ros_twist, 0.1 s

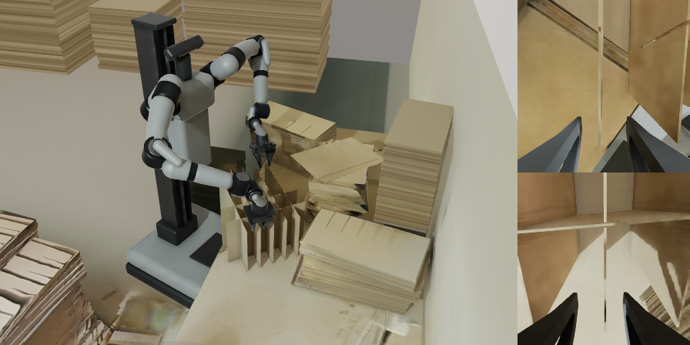R 419 -157 192, -9 7 -99, 62 78 -1, 37. L 212 207 186, 26 -20 -95, -61 -79 0, 36. Camera 1167 -1290 1361, -45 69 -56, 84 55 0

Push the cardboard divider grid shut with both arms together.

right_twist: {linear: {x: 0.000, y: 0.000, z: 0.000}, angular: {x: 0.00, y: 0.00, z: 0.00}}
right_gripper: {position: 0.038}
left_twist: {linear: {x: -0.007, y: 0.007, z: -0.003}, angular: {x: 0.00, y: 0.00, z: 0.00}}
left_gripper: {position: 0.038}
